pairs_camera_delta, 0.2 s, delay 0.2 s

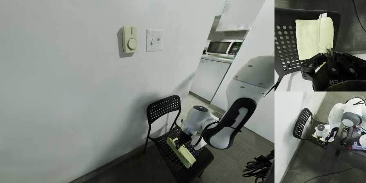R 294 401 634, -18 90 41, -88 4 -48, 9. Camera 492, -1 -86 -51

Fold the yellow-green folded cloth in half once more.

position x=+25 y=-14 z=-1 rotation rx=-9.2 ry=-10.7 rz=+16.3 grip=-8
